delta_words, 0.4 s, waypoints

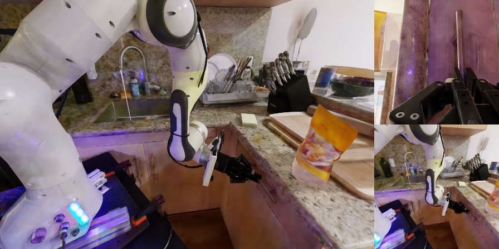R 253 438 411, 87 13 -48, -17 99 -3, 13. Camera 513, 0 46 89, 100 1 0

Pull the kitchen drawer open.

R left 33 near 5 tipaway 0 close 13
